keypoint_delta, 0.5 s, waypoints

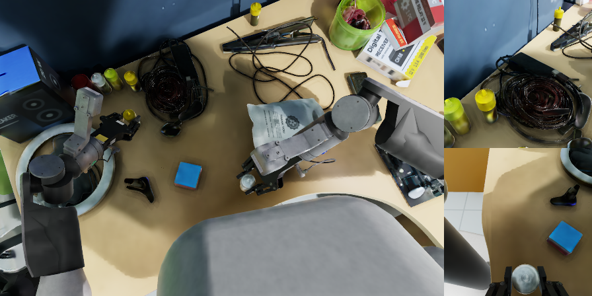R 54 671 116, -65 68 -33, -44 2 90, 30. L -235 769 300, 37 59 72, 89 0 -45, 29. Camera 832, 0 96 27, 100 0 0

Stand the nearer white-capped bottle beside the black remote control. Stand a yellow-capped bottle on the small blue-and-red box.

R587453599470503560502502538 L512448486501499495533499487
